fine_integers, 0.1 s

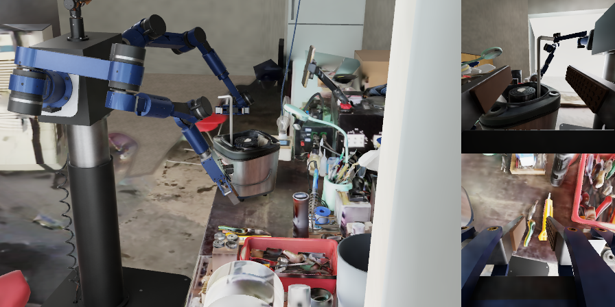R 484 -68 154, 46 21 -86, 30 -95 -8, 31. L 367 400 294, 20 -95 26, -98 -21 0, 74. Camera 857 -1698 969, -21 90 -37, 97 23 0
48448,-6815,15406,-28643,-4141,-7471,3145,36717,40030,29406,11411,-9309,14917,7446

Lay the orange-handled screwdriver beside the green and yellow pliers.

48808,-7161,15364,-28693,-4061,-7450,3278,36724,40015,29396,11412,-9317,14918,7540
